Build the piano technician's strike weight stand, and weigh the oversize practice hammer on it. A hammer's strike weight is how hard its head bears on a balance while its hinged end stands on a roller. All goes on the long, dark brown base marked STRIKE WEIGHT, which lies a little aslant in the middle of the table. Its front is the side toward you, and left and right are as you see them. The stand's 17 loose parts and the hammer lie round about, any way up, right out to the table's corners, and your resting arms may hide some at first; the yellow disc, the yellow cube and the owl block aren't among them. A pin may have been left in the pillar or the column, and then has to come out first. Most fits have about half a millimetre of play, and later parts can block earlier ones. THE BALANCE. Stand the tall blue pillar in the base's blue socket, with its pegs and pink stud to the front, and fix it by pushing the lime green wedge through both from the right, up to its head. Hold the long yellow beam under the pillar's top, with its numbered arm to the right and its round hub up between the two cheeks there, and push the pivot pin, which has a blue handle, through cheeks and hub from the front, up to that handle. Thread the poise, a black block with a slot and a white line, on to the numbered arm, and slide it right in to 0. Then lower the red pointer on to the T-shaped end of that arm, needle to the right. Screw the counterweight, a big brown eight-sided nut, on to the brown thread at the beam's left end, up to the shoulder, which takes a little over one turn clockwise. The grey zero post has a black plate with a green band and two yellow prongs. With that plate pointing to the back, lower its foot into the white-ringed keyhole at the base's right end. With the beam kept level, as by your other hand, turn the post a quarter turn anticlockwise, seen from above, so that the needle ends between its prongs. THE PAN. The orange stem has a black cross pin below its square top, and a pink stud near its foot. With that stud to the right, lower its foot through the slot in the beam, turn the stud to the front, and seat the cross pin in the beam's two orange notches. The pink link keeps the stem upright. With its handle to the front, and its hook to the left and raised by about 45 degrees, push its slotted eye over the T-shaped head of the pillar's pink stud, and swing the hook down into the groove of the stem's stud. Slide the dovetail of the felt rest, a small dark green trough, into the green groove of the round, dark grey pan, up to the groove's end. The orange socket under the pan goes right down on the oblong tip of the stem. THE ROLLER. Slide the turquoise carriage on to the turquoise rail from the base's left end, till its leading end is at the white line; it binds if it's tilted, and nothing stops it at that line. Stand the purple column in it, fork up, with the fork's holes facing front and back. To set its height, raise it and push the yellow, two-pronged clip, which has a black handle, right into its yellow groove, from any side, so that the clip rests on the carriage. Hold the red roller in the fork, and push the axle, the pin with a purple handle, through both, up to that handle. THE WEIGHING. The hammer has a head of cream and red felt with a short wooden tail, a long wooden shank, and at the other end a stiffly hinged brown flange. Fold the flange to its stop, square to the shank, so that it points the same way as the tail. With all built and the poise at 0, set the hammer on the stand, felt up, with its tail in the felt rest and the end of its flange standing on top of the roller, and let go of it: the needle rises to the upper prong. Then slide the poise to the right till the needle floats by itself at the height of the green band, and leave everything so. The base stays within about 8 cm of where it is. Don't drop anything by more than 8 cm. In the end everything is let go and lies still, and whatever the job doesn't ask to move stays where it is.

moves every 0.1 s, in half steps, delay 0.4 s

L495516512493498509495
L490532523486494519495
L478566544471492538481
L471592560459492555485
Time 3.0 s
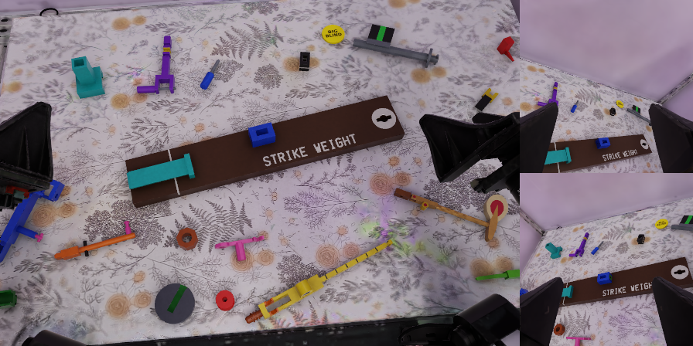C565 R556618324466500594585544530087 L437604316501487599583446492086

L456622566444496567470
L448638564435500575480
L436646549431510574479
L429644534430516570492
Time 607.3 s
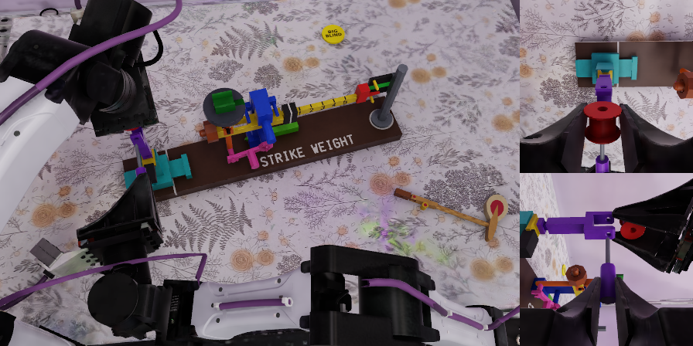C565 R455655321471501596502400502015 L450656342484585549596501528029

R507490509 L502508502
R507488509 L502508504
R509488509 L502508502
R507488509 L502508502
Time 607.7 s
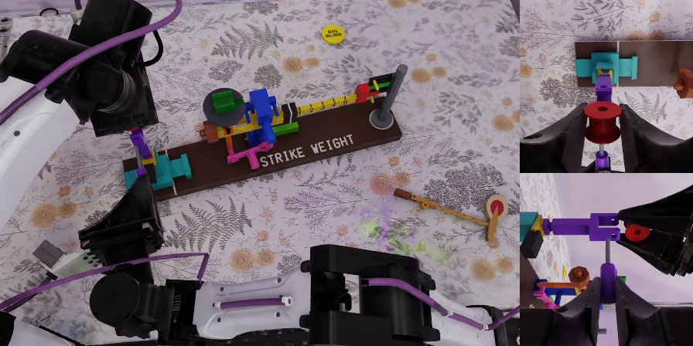C565 R455657321470502595500400502015 L450657342484586549596501528029

R505492506 L500508502
L500506502
R498506498 L500504502
R498508498
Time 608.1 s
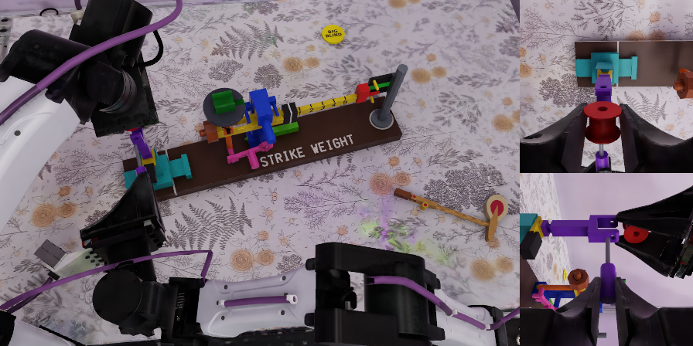C565 R455656322468502595501400503015 L450657342484586549596501529029

R498506498
R498504498
R498504498
R498504498
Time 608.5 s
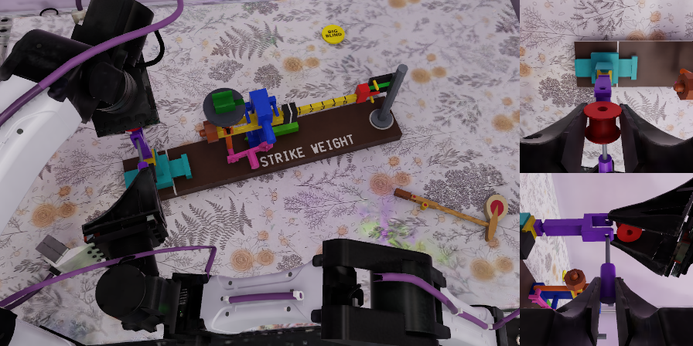C565 R456654322467502594502400503015 L450657342484586549596501529029

R498504498
R498504498
R498504498
R498504498 L500508500
R496504500 L500514498
R498504500 L500522498
R498504500 L500522498
R498504500 L500512500
R498504500 L500508502
R498504500 L500506502
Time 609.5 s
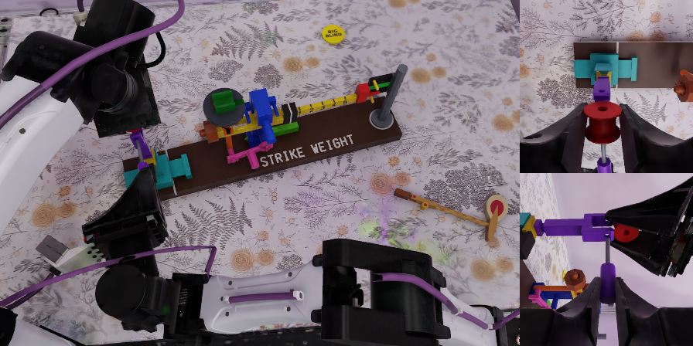C565 R456654322467502594502400503015 L451659342484586548596502529029

R498504500 L500510500
R498504500 L500510498
R498504500 L500506498
R498504500
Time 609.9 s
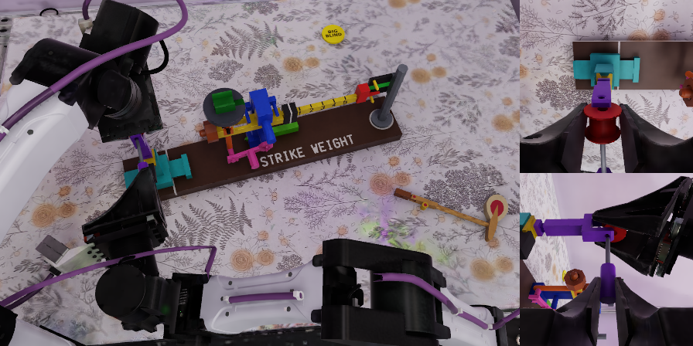C565 R456654322467502594502400503015 L451662342484586548596502529029

R498504500 L498496498
R498504500 L499496494
L499496494
L499496494
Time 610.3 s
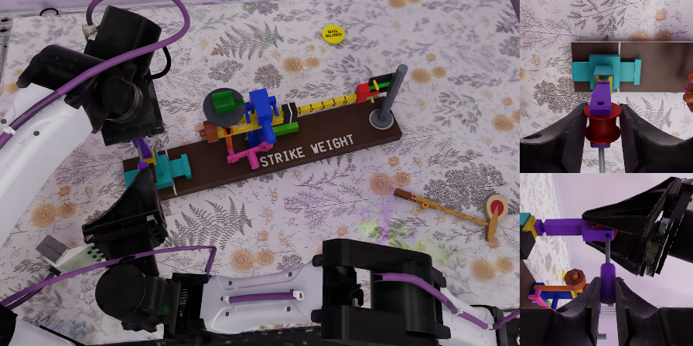C565 R456654322467502594502400503015 L451665343484586547596502529029

L499496494
L499496494
L499496494
L498496496
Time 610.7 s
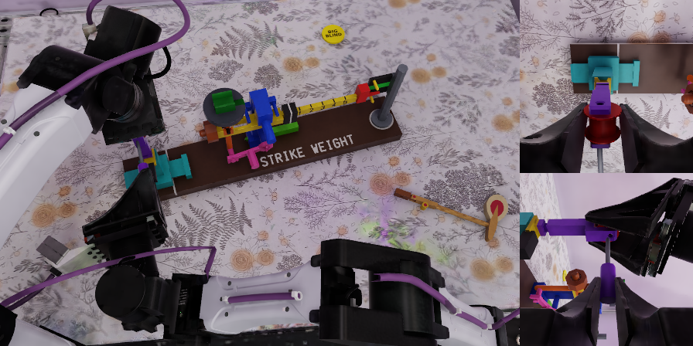C565 R456655322467502594501400503015 L451665343484586548596502529029

L498496496
L498496496
L498496496
L498496496
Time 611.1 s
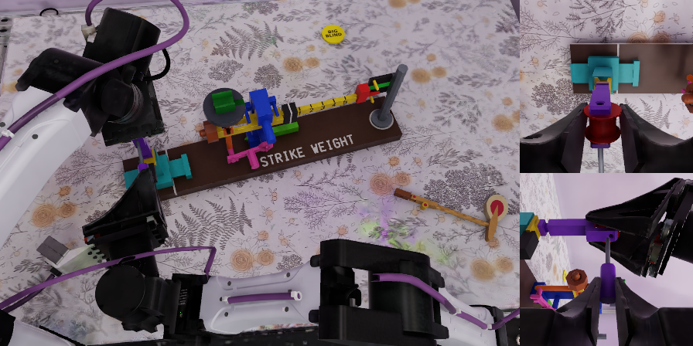C565 R456655322467503594501400503015 L451665343484586549596502529029

L498496496
L498498498
hold
R500496502
hold
L498498500
L498496500498500500490
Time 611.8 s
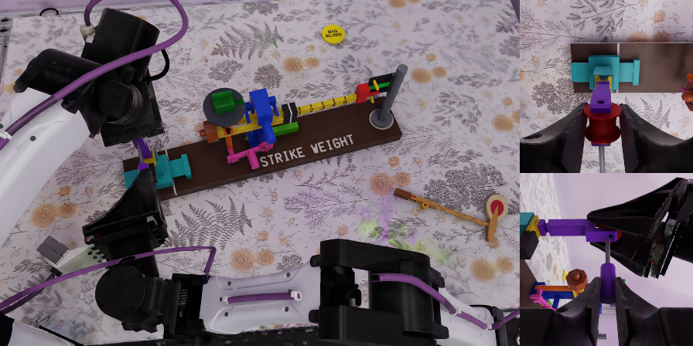C565 R456655322467502594501400503015 L451664342484586549596501529029

hold
L498496502
L498496502
hold
hold
hold
L502496502
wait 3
L502504502
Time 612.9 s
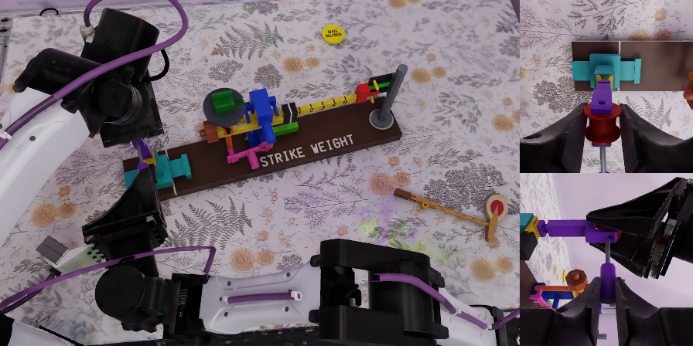C565 R455655322467502594501400503015 L450664342484586548596502529029

L502504502
L502504502
R500498496 L502504502
R499494494500500498490 L502504502
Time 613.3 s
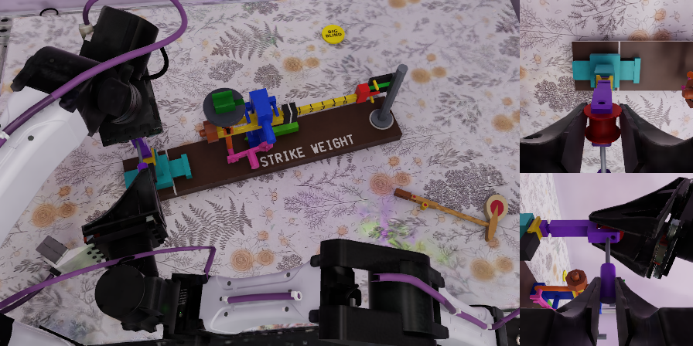C565 R455655322467502594501400503015 L450664342484586548596502529029

R499496494
R498496496
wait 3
R500498500
R502498502
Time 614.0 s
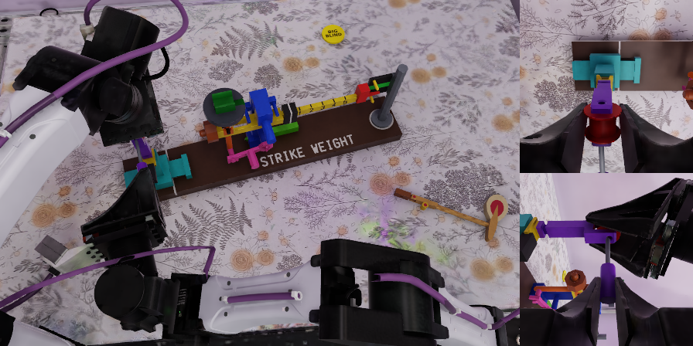C565 R455655322467502594501400503015 L450664342484586548596502529029

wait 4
R502500504
R499498506
R499498506
R499498506
R499498508
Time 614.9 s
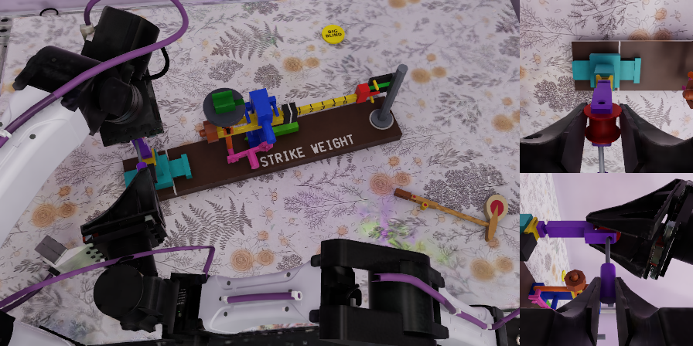C565 R455655323467502594501400503015 L450664342484586548596502529029

R499498510
R499498510
R499498508
R501498508
R501498510
R501498508
R501498508
R500498504
hold
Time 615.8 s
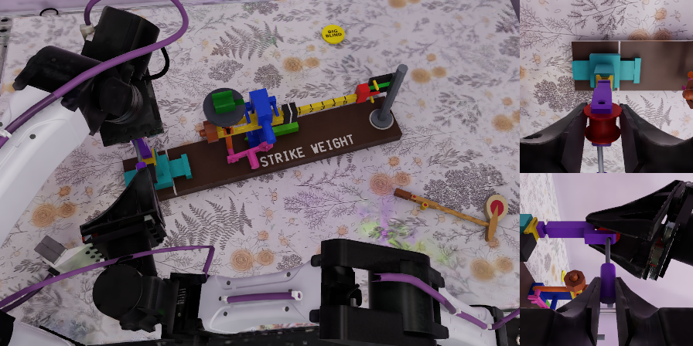C565 R455655323467503594500400503015 L451664342484586548596502529029

hold
hold
R500500500
R498500504
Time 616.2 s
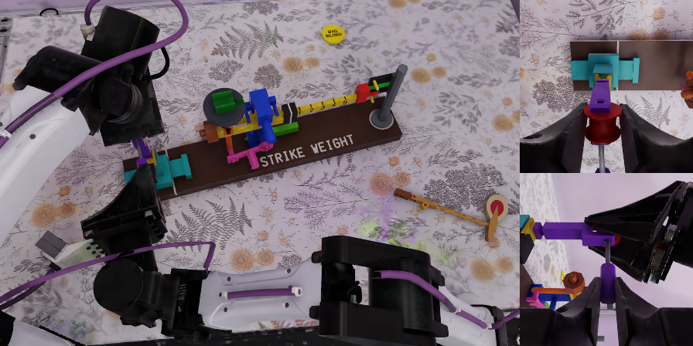C565 R455655324467503594500400503015 L451664342485586548596501529029

R497500506
R497500508
R497502508
R497504510
R497504512
R497506512
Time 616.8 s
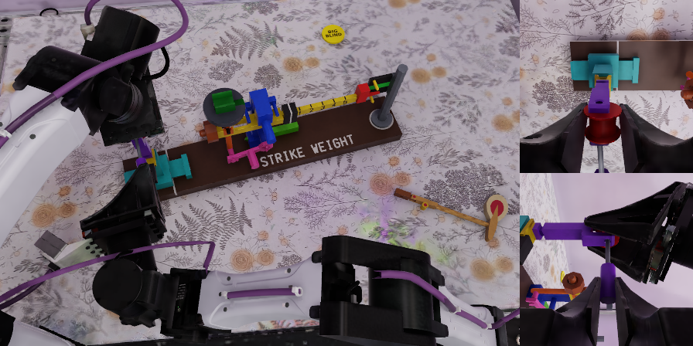C565 R455654324467503594500400503015 L451664342485586548596501529029

R497508512
R497508514 L496502496
R497508514 L496502496
R497510512 L498502496
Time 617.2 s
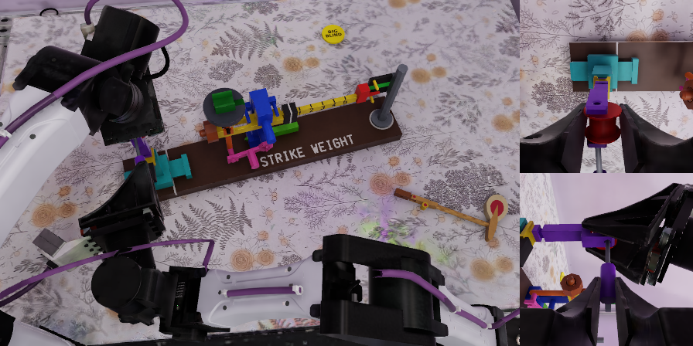C565 R455654325467503594501400503015 L451664343485586548596501529029

R497510512 L499502494
R497510512 L499502494
R499510512 L499502494
R499510510 L501502494
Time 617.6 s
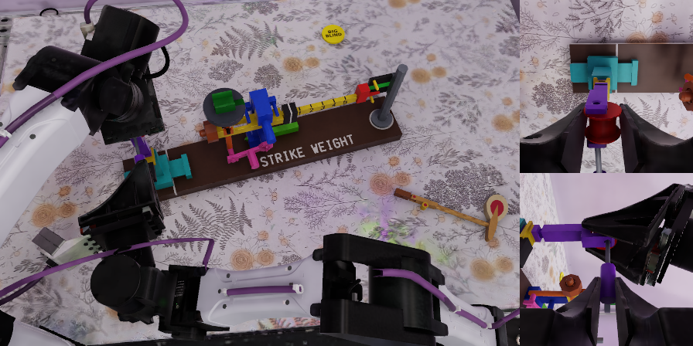C565 R454653325467503594500400503015 L451664343484586549596501529029

R499510508 L501504492
R501510508 L501502492
R501508508 L499504492
R501508508 L499502494
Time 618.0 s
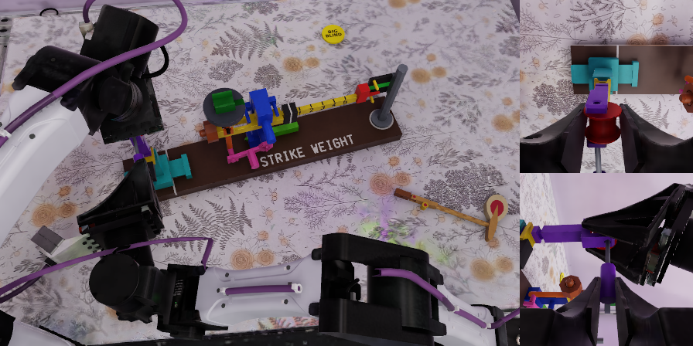C565 R454653325467502594501400503015 L451664343484585549596501529029

R501508506 L499502494
R501508506 L499502494
R501508506 L497502494
R501508506 L497502494
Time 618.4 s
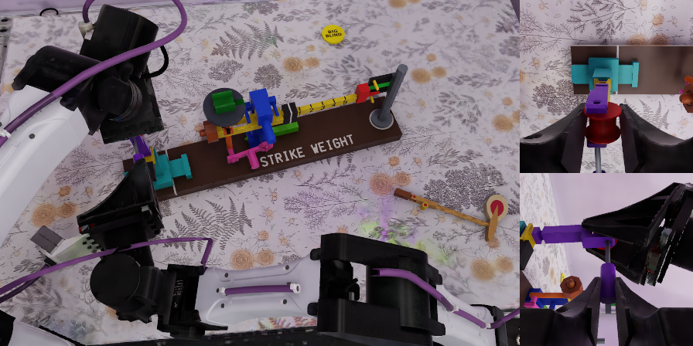C565 R454653325467502594502400503015 L450664343484585549596501529029

R501508506 L498502496
R501508506 L498502496
R501508506 L498502496
R501508506 L498502496
R501508506 L500502496
R501508506 L498502496
R501508506 L498502496
R501508506 L498502496
R501508506 L500502496
R501508506 L498502496
R498506504 L498502496
R494506499497498494490 L498502496
R494506499497498494490
R494506499497498494490
R494506499
R494506499
R494506499
R496506500
R496506500
R496506500
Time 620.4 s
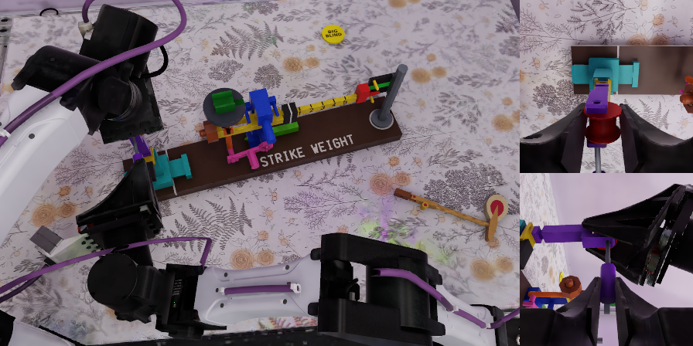C565 R454653325468503595500400503014 L450664343484585549596501529029

R496506500
R496506500
R494506499
R496506500
R496506500
R496506500499496488490
R496506502500496476490
R498506502501496470490
R498506504501496466490
R500504504498496480490
R500504504495496494490
R500502504491496511490
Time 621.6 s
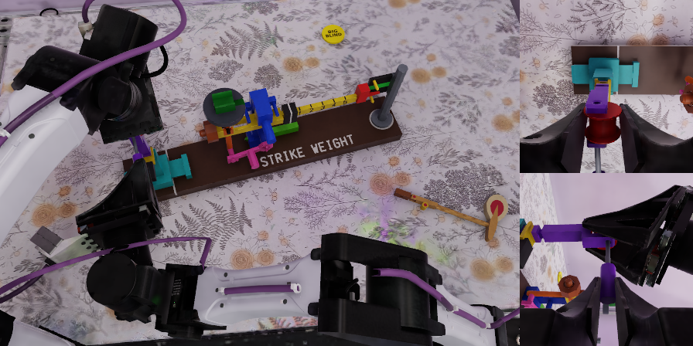C565 R454653325468503595497400502014 L450664343484585549596501529029

R498502504488496527490
R496502502487496529490
R494502501488496525490
R496504502494496501490
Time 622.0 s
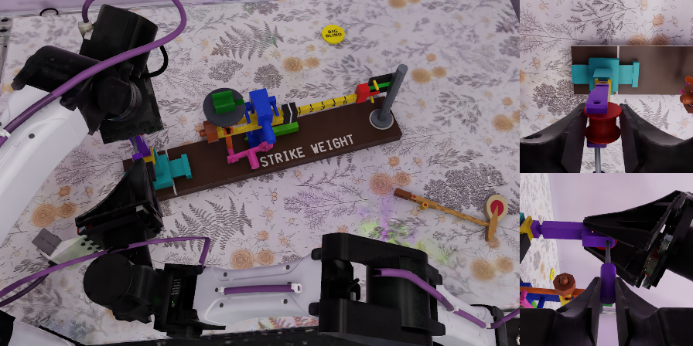C565 R453653325468504595492400502014 L450664343484585549596501529029

R496506502500494482490
R498506502502494474490
R498506502502494472490
R498504502499494484490
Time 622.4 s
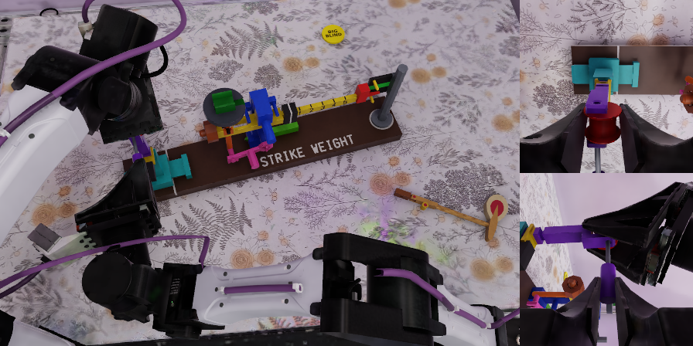C565 R454653325468504595503400505014 L450664343484585549596501529029

R498504502496494498490
R498504502496494502490
R498504502496494500490
R498504502496494500490
